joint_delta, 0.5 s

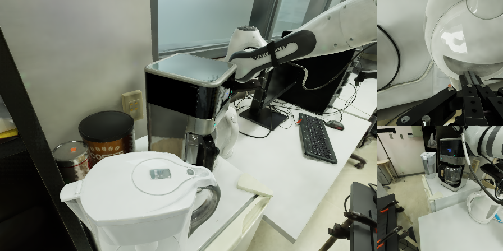R joints -14 51 -4 -72 -4 135 20, 771 -251 238, 18 -15 -97, 53 84 -3, 0. Camera 430 525 650, 46 -70 -55, -80 -59 7

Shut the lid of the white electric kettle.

R488514513520517486476501
